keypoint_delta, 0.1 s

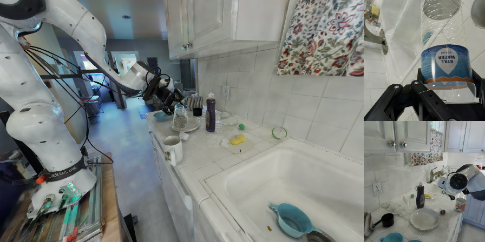R -15 187 573, 62 52 -58, -60 79 7, 59. Camera 376, -3 38 92, 100 7 0

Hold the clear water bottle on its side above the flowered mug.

R495497488505497509510490498
